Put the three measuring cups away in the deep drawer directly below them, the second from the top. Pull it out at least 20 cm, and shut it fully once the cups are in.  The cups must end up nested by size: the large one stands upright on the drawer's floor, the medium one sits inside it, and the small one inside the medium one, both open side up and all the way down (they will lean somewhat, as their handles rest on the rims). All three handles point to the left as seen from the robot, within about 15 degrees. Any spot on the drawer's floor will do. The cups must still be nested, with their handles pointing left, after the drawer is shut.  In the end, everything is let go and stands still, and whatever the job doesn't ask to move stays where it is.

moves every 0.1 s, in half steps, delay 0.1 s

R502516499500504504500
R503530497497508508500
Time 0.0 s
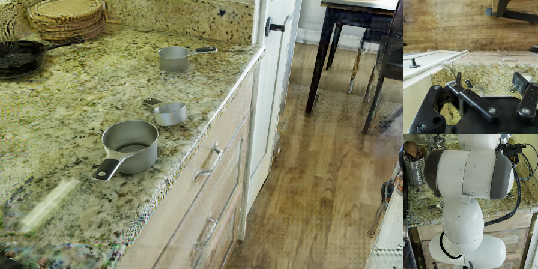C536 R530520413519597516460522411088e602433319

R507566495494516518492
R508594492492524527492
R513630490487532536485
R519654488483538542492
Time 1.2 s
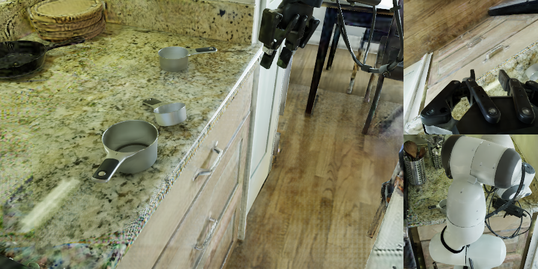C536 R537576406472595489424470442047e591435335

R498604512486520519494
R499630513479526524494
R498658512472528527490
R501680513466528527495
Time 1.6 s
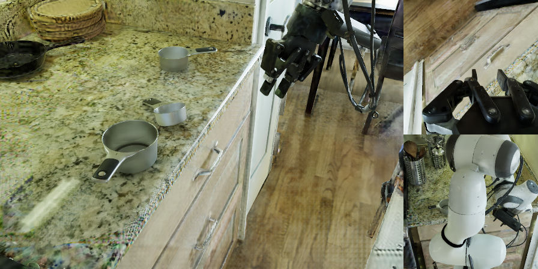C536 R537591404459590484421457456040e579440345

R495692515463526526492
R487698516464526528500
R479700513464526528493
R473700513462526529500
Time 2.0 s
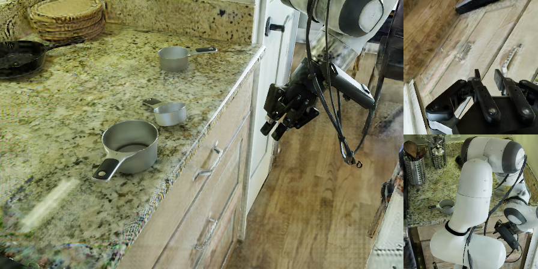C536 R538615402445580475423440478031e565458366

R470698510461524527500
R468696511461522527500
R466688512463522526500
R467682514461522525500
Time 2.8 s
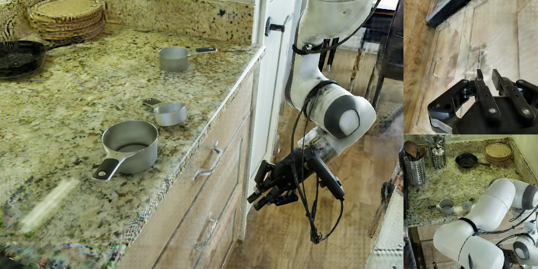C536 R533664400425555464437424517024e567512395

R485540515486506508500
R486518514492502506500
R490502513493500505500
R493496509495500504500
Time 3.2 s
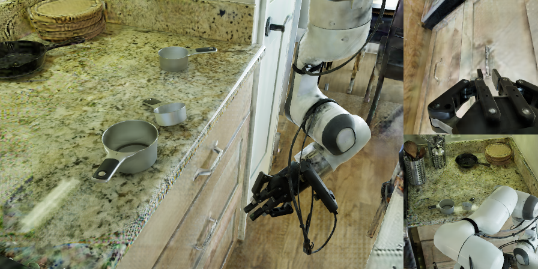C536 R531672401422551464439424523023e569523396

R495494504494500502500
R496494502494500502500
R498496501
hold
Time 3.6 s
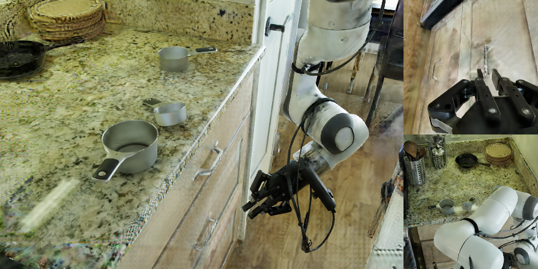C536 R531671402422550463440424523023e569523396

hold
hold
hold
hold
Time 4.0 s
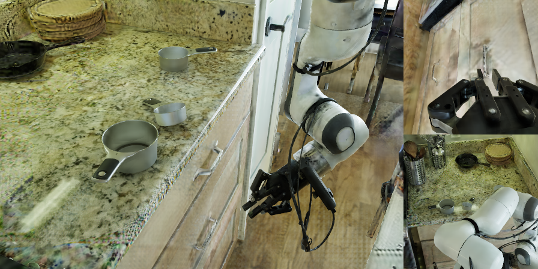C536 R531671402421549463441423525023e570523396

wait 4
R484506493
R469514489
R446524484
R431536479
R424546477
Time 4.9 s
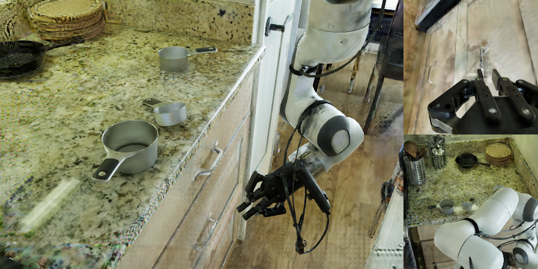C536 R526671400420547462442422525023e569525396

R422552478502502495500
R432552483504504494500
R443550487504504494500
R456546492504506494500
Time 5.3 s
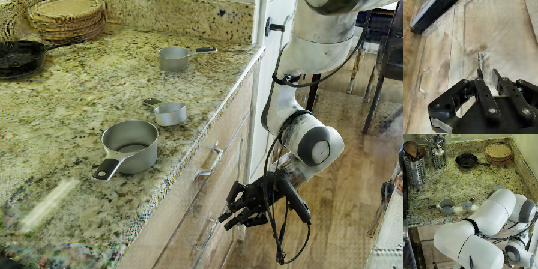C536 R514676395421546460442422524023e566529393

R464542497504506494500
R472536501504506494500
R477534501504506494500
R484528502504506494500
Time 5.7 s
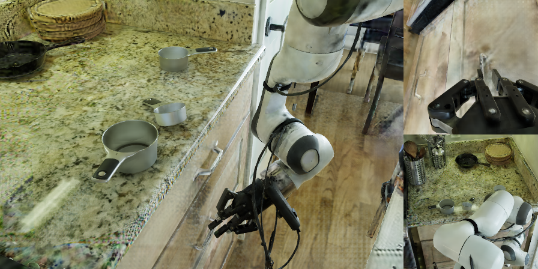C536 R509679393421546460442422525023e564533392

R489524505504506494500
R494520507504506494500
R497518508504506494500
R497516508503506492477
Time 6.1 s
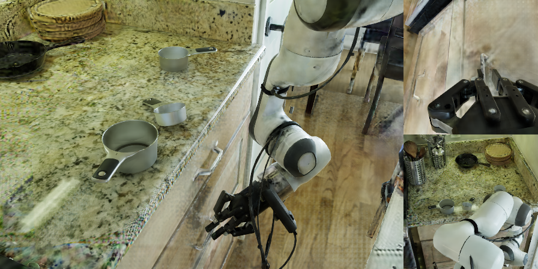C536 R507681393421546460442422525023e563534391

R498516505503506492477
R497514503504504494480
R494506502503502497491
R496504502503502497492
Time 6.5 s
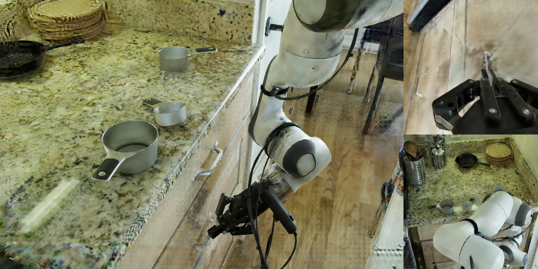C536 R508682393421548462441423525008e563534391

R496504502503502497492
R496504502
R496504502
R496504502
R496504502
R515504494
R533504486
R563504474
R592504462
R620502450
R642502441
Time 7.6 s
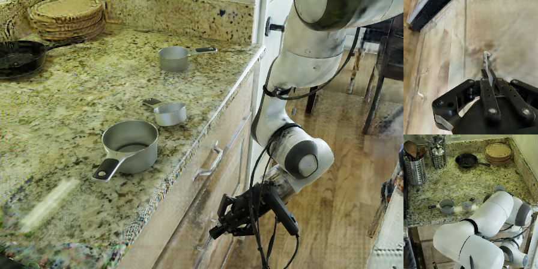C536 R510682392420548463442423525008e564534392

R655502436
R659502434
R640502442
R618502451500496496491
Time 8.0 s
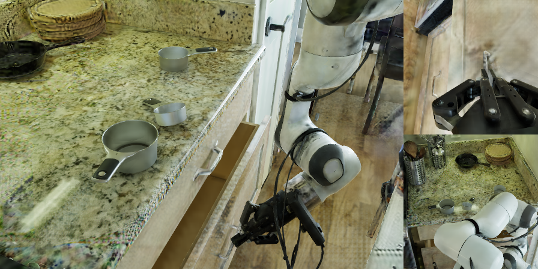C536 R524682386419547464443422526008e569533394

R585502465500494496491
R555502477500494496491
R533502486502494495491
R522502491503494497491
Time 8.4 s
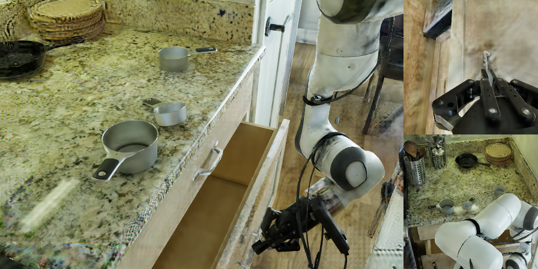C536 R534682382420547464443423527008e573532396

R520502492503494497491e509494505
R520502492503494497491
R520502492503494497491
R518502492503496497491
R518502492
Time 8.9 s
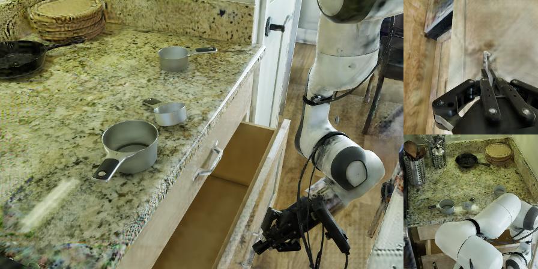C536 R535682382420548463442423526008e573532396

R517502493
R517502493
R517502493
R517502493
R517502493
R517502493
R517502493
R517502493
R517502493
R517502493501498497514
R517502493501498497514
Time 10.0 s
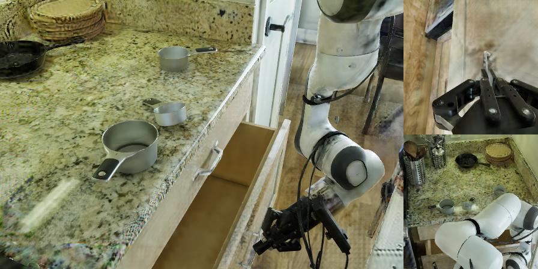C536 R535682382420548463442423526008e573532396

R517502493501498497513
R508496494
R505494496
R505494496
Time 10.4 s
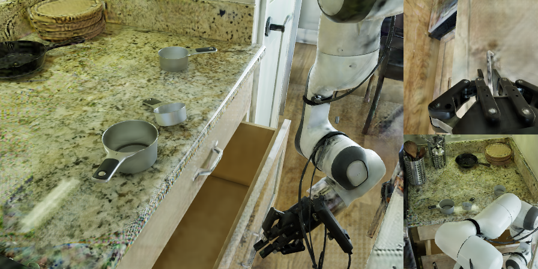C536 R537683381422550463440424525022e574532396

R503494497
R501494497
R497494499
R496494500
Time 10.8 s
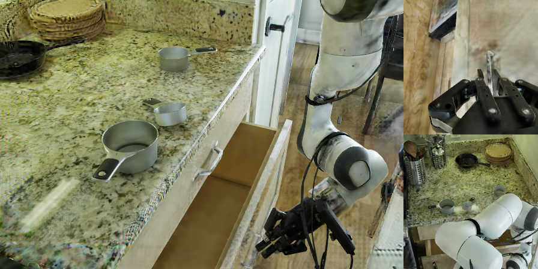C536 R538683381421550463440424525022e575532396

R494496500
R507482495
R518470491
R523440499510496498500
R521416515523492497500
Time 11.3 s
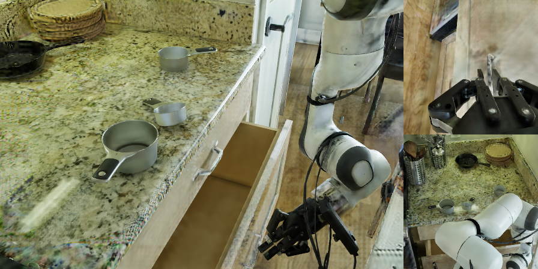C536 R540682379422550462440424524022e575530397

R513376536538484493491
R506344552549478488491
R500318558556474483488
R498302559560470482495
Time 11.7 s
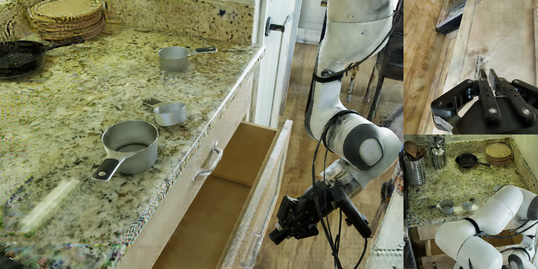C536 R544669383427558464437423505012e574513397

R494302552559468480490e453252411
R492308549557468481495
R476344557553468482494
R461376568551468483500
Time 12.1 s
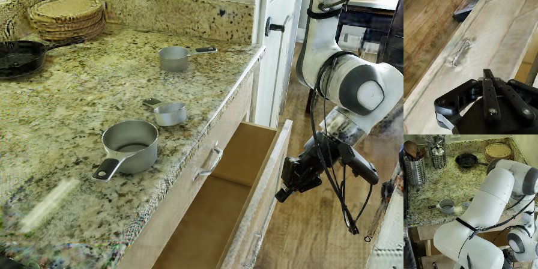C536 R546645391440574470432433471002e568483388

R435422588551464481500
R411458604548460480500
R405484604544460480500
R404500603538462482500
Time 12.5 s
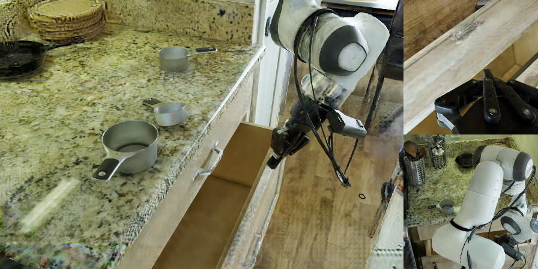C536 R540632403453586480434451443000e563468377

R420530583526470485500
R439558566516480487500
R461590547505490487500
R474612532499498487500
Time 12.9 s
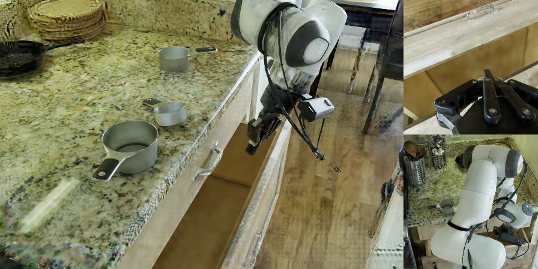C536 R530633413463592486442466426000e556470373

R489602520497502488500
R495584513495504489500
R500556506496506491500
R502530506497506493500
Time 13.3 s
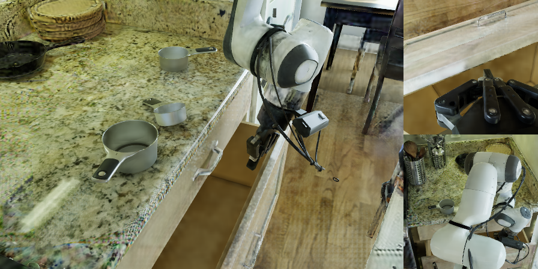C536 R533645413470594483442468425000e551480377

R505514507500506494500
R510508502500506494500
R530508494498504490500
R550510486496504486500
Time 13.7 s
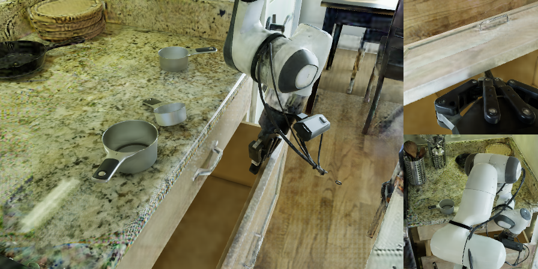C536 R534647413471594483441468426000e551482378

R575510473494504481500
R598510464493506477500
R608510458491506473500
R611508454491504473500
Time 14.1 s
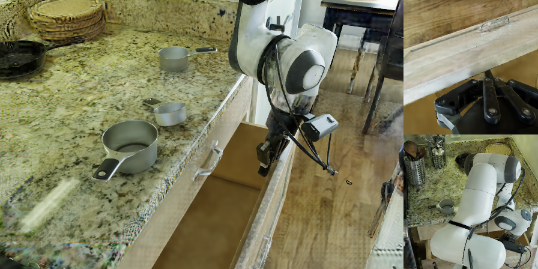C536 R541648410476595481439470426000e551481377

R602508458492504475500
R586506462493504477500
R564504471494506481500
R544504480496506484500
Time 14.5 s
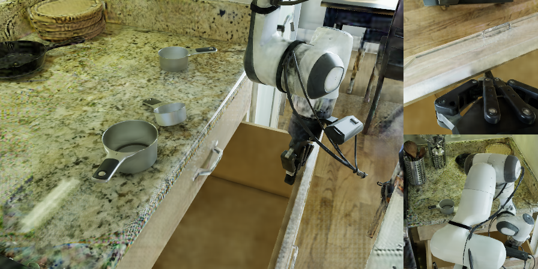C536 R556649404486596477437473427000e551481377

R518502491498504490500
R500502500500504494500
R487502505500504496500
R484502509501506497500
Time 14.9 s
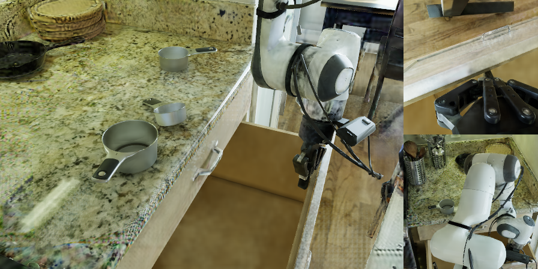C536 R562649401490596475436475428000e550481377

R484502509501506497500e492504497
R484502509501506497500
R484502509
R484504509
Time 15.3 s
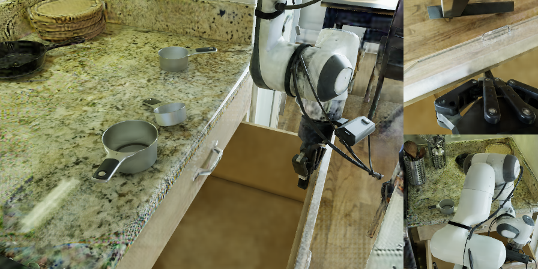C536 R562649401491596475434475429000e550481376

R489504509
R496504506
R502504504
R503504503
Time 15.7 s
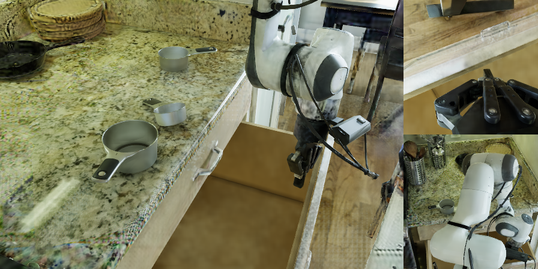C536 R559649402491597476433476429000e549481376

R504504500
R504504500
R503504501
hold
hold
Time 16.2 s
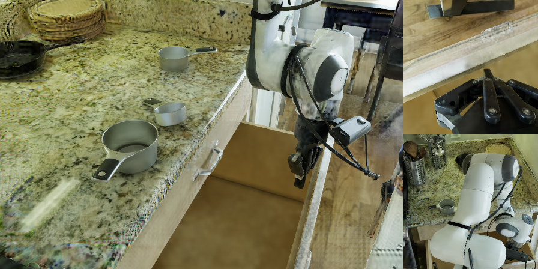C536 R560649402491597476433476429000e549482376

hold
hold
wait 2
R494480500
R488462503
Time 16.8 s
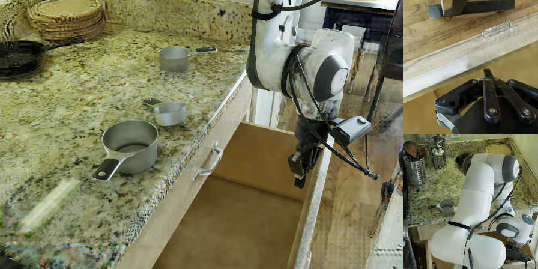C536 R560649403491597476433476429000e549481376

R475418508
R463376511
R450334499498506501514
R439306482496512502500
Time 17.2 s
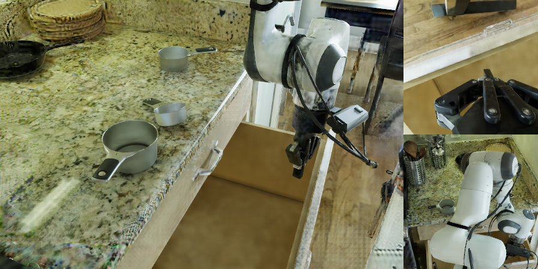C536 R559643407493597477434478428001e550476372

R437292457496522502509
R436290435497528499500
R440294419497534499507
R441300410497538499509
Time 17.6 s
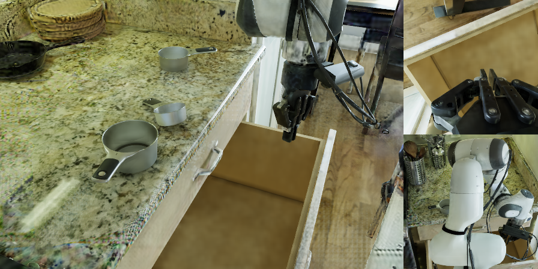C536 R550617409495598481428483433013e555457357

R441304405497540499515
R442308403496540502508
R439310400495542504515e773418417
R436310397495544504509e770446425
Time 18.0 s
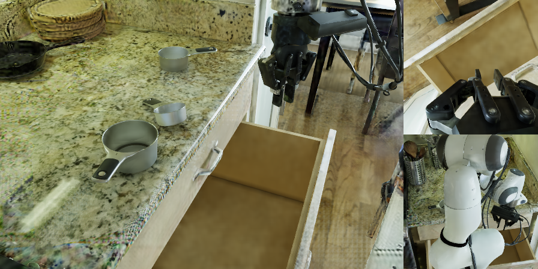C536 R542591404499599486417492445030e574440340

R421322388498546505513e729470427
R409334384501548502506
R393380373502548499506
R387424367502548495500
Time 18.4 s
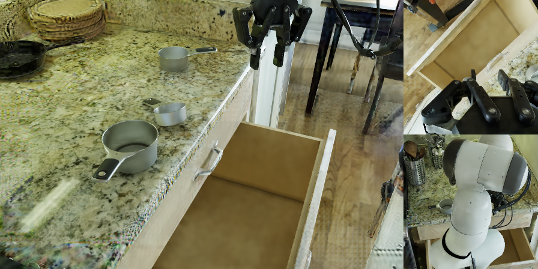C536 R528566393495599489407492465044e600434331

R383472364502546490500
R381502365501544487500
R374516368502542488500
R363520379501542491500
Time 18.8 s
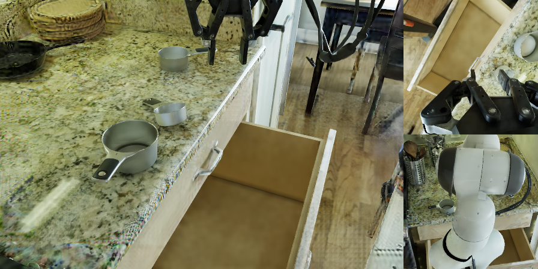C536 R510558374495600494401495486046e602434326

R356524382501544491500
R352526384501544491500
R360526391501542491500
R367526397500540494500
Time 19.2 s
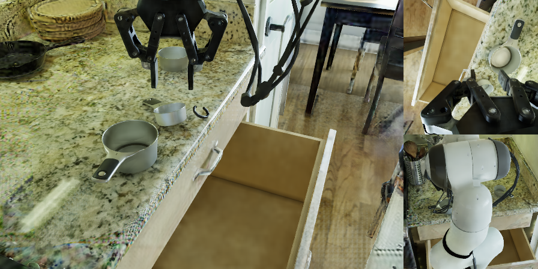C536 R490560358497600499400497506046e589434325

R395540418498532494500
R419552436498526494500
R453560459496518495500
R474560474496512495500
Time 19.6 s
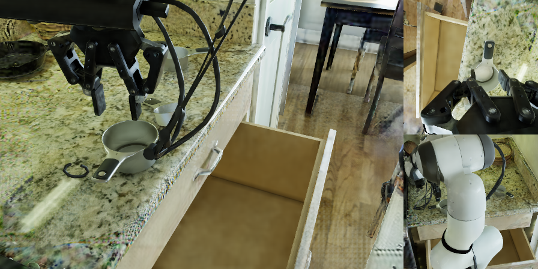C536 R475564347498600501402498520046e576436325

R488542481495508498500
R493524483495506498500
R497510482495504498500
R497502482495504498500
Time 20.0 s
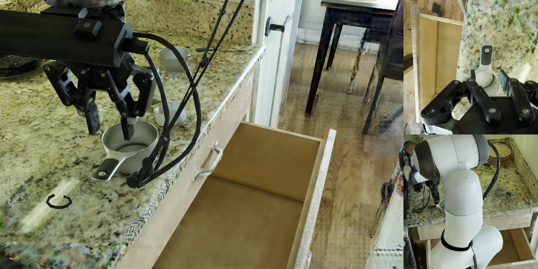C536 R472570346500600502403499523046e569438325

R499502481495504498500
R501502480495504498500
R501504482495504498500
R503502486
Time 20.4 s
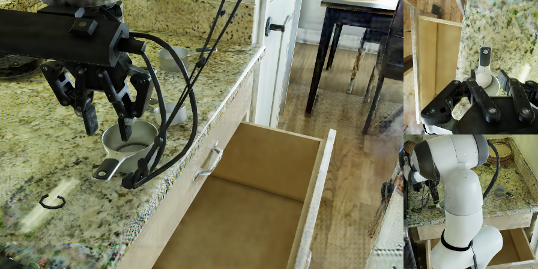C536 R472570345499600501403499524046e569439325

R503502492
R504500498
R505500502
R503498503
